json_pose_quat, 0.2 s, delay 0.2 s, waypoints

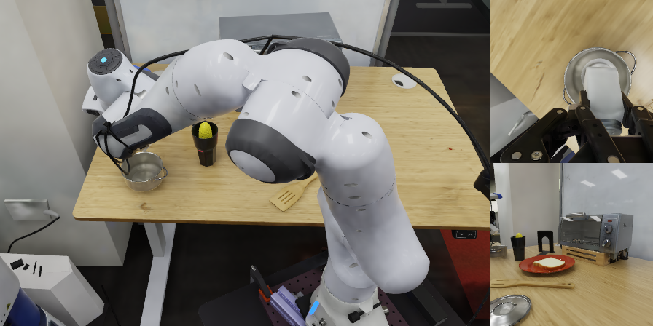R 551 311 177, 31 -11 -95, -94 -19 -28, 34. Camera -303 399 969, 61 -29 -73, -42 -91 0
{"arm": {"position": [0.551, 0.311, 0.177], "rotation": [0.058, -0.757, 0.632, -0.154], "gripper": 0.034}}

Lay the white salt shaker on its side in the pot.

{"arm": {"position": [0.578, 0.312, 0.110], "rotation": [-0.114, -0.834, 0.497, -0.210], "gripper": 0.000}}
